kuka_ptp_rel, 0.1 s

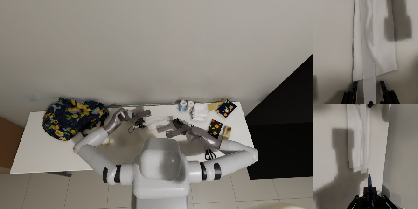R joints 40 67 -75 -127 -15 33 21, 399 -116 88, 62 40 -67, 68 14 72, 7. L joints -55 50 75 -96 -23 41 -48, 420 124 15, 8 -42 -90, -98 -19 1, 44. Camera -98 1 1309, 47 1 -88, -3 -100 -2

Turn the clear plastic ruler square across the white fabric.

R: GRIP(0.0)
L: PTP_REL {A1 0.02, A2 0.02, A3 -0.02, A4 -0.04, A5 -0.01, A6 -0.01, A7 0.06}
L: GRIP(37.2)
